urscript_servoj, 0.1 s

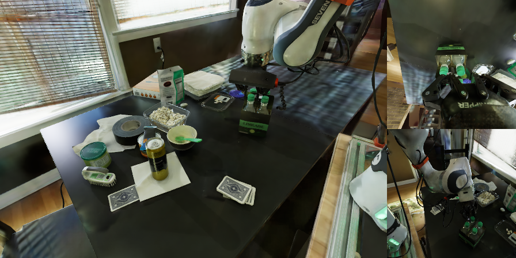R joints -8 4 -13 -150 -47 159 100, 428 -182 164, 7 -33 -94, 97 23 0, 42. Camera 190 486 526, 50 -63 -60, -80 -60 -4
servoj([-0.1447, 0.0704, -0.2242, -2.6143, -0.8172, 2.7666, 1.7477])
rq_move(133)

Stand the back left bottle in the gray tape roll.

servoj([-0.1455, 0.0827, -0.2263, -2.6095, -0.8251, 2.7742, 1.7554])
rq_move(134)
